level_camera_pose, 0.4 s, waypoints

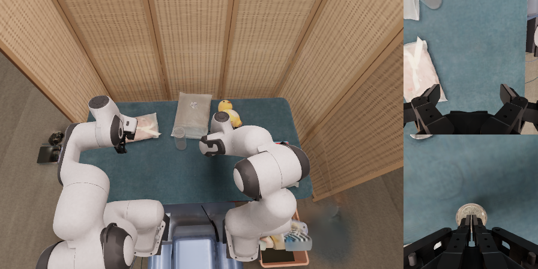R 101 1151 523, 0 100 -1, -29 -1 -96, 3. L -342 937 447, 0 100 0, -5 0 -100, 85. Camera 1243, 1 88 47, 100 -2 0
R525788381500600499471499404003 L414734362500600500495500400085

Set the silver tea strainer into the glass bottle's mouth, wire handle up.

R518768383500600500471500404000
